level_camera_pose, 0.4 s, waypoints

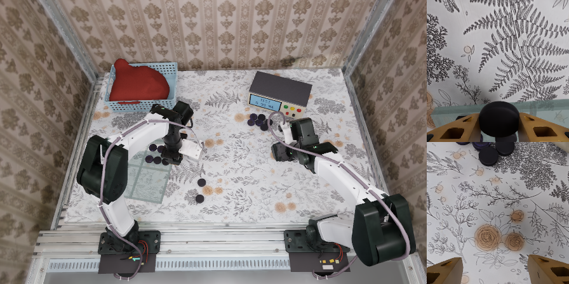R 219 854 454, -15 83 54, 96 0 26, 50. L -161 882 442, 0 100 -1, -23 -1 -97, 28. Camera 944, -3 87 49, 100 4 0
R555713363485583554596500526050 L460721361500600499477499403028

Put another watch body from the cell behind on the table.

R555713364486583554596500526050 L480728358499600499484499401018
